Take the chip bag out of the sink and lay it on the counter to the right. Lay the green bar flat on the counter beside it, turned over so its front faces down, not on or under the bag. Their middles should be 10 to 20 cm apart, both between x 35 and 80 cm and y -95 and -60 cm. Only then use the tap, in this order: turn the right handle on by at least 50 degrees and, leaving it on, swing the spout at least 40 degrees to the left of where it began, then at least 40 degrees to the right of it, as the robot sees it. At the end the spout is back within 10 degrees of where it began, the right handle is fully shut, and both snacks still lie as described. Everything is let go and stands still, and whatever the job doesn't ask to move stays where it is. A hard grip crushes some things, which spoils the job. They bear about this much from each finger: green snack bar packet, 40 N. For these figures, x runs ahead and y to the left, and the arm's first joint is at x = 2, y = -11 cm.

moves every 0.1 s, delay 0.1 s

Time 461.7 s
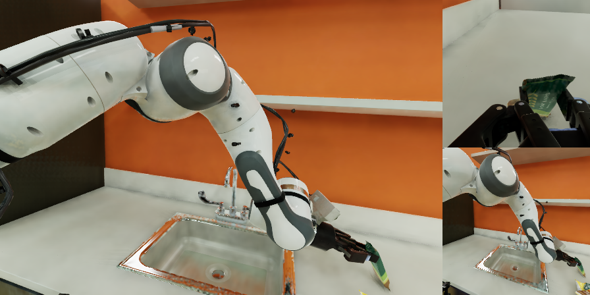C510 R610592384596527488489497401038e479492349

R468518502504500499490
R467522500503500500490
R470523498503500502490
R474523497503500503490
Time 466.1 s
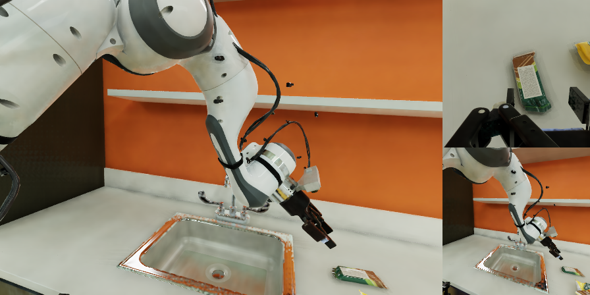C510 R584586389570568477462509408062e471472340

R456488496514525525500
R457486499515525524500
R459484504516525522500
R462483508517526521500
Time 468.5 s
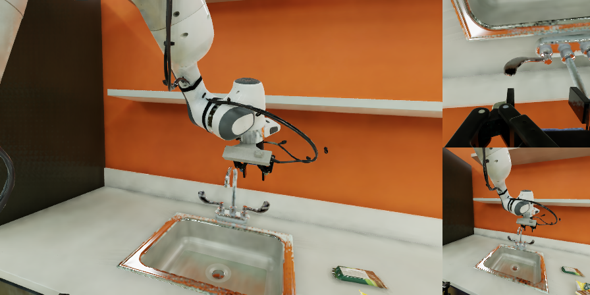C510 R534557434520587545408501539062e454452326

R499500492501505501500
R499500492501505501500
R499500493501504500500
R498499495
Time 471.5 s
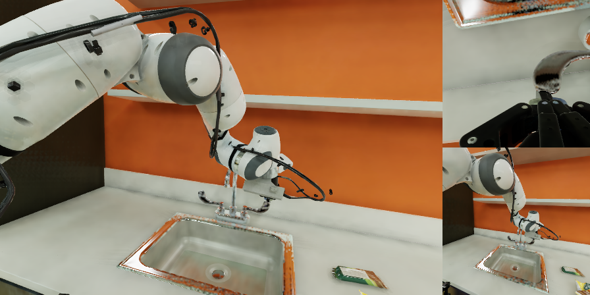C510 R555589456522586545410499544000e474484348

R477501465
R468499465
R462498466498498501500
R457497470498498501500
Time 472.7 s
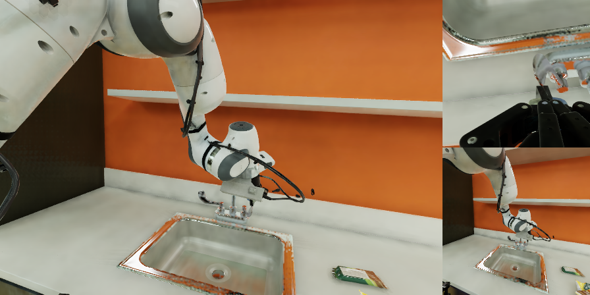C510 R536584443524586546410501544000e464466340

R432438457495500504500
R427447468495500504500
R429457479495500503500
R442470492496500502500
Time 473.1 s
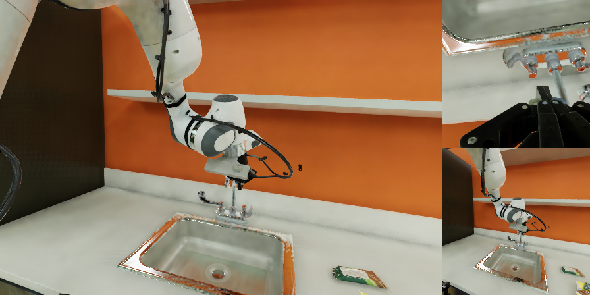C510 R521566437522586545410500544000e452453331

R456481500496500502500
R475491498496500501500
R489498495496500501500
R497501491497500501500
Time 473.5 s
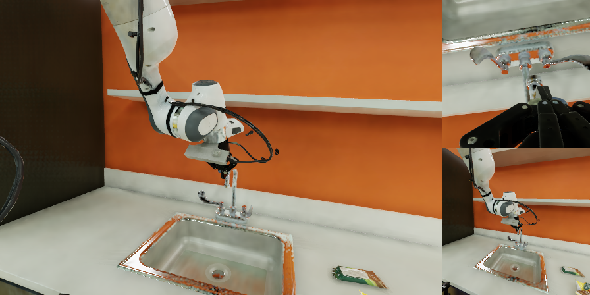C510 R507559440521587545410499544000e442448327

R500502490497500501500
R499501491497500501500
R498501493497500501500
R498499494
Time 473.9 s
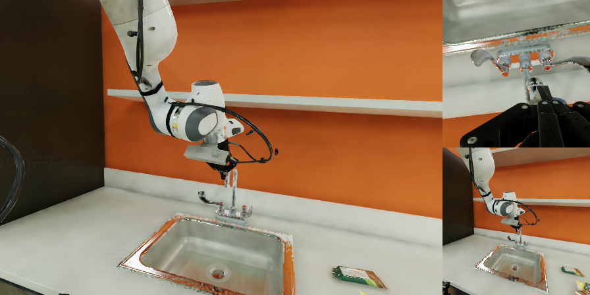C510 R507560439521587544410499544000e442447327

R499498495
R499498497
R500499498
hold
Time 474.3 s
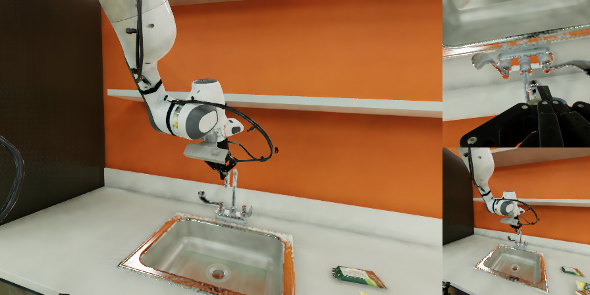C510 R507559438521588542410500544000e442447326

hold
hold
hold
hold
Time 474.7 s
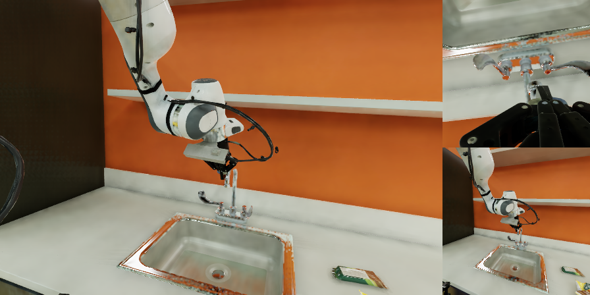C510 R507559437521588542410500545000e441447326

hold
R502502506500500500534
R504504510500500500534
R508509518500500500532
R512514526500500500522
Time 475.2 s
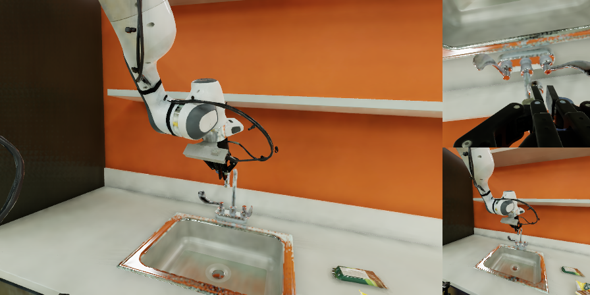C510 R507559437521588542410500545012e441447326

R516520533501499500513
R518524537
R517524536
R515522534
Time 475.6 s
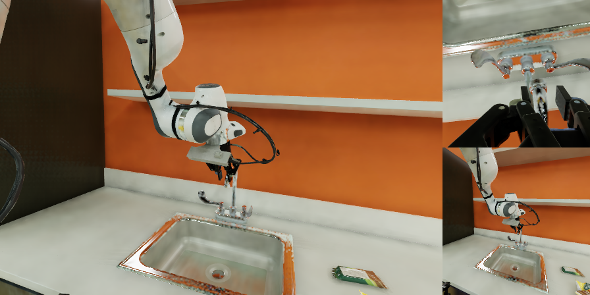C510 R509563442521589541410500544034e445450330

R507516530501504499500
R500510527501507499500
R490505529502513499500
R483503530503517498500
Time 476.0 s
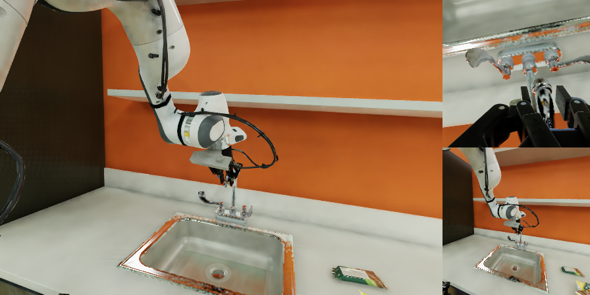C510 R511567446521589540412500547034e448453335

R481502533504521497500
R480502536505524496500
R482502540506525495500
R485503543506526494500
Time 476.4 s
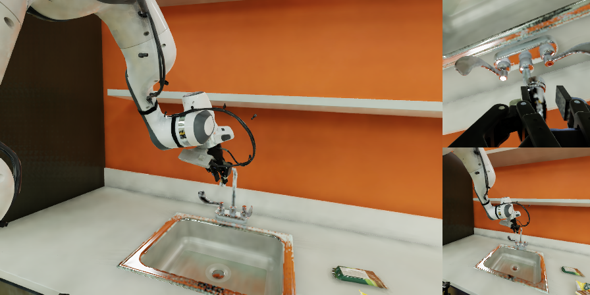C510 R505567451532588535426500567034e438454341

R490503544506524492500
R495503544506523491500
R499502540505518490500
R501502537504515490500
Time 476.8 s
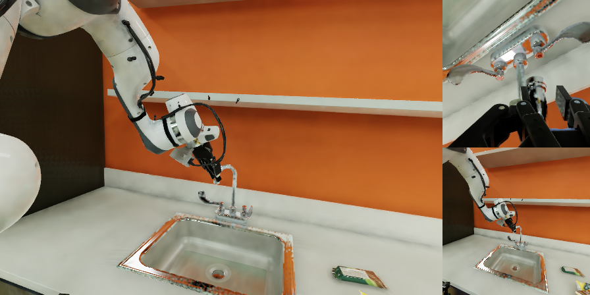C510 R501567457543585530444499583034e429457348

R502501530503508492500
R503500525502504494500
R504501513500497496500
R506501504499492499500
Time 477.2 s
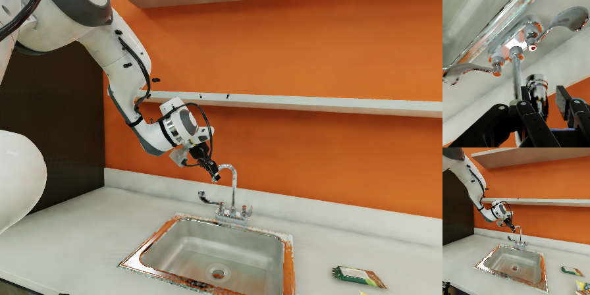C510 R501567462551582527455499589034e423461354

R509501493498486501500
R511501485497481503500
R510499480497476505500
R508496477496473507500
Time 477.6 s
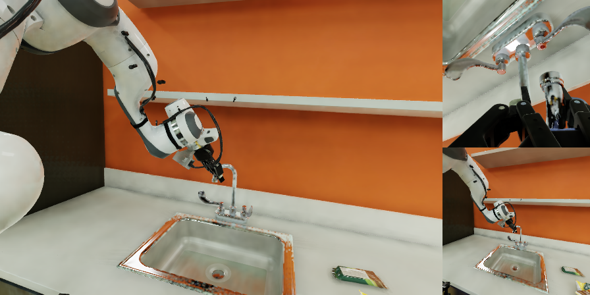C510 R505569460548583529447501585034e427461353

R511494475496469507500
R514493475497467505500
R520493477498465503500
R524495480499464501500
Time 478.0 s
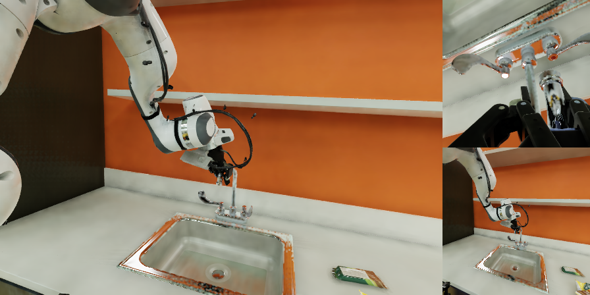C510 R509569453532588535426500567034e441456344

R527497485501463500500
R530498489502463499500
R532500494504464498500
R534502500506465498500
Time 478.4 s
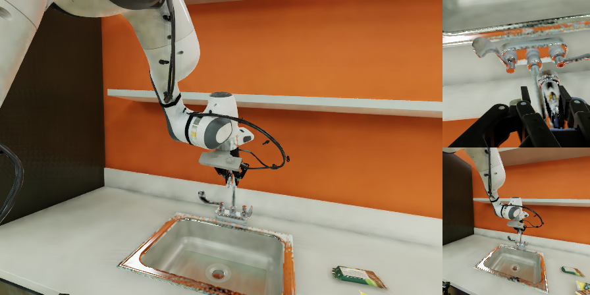C510 R517567447517589543407500537034e454455334

R534504509508468499500
R534505515509470500500
R532505520511473501500
R530505522512476502500
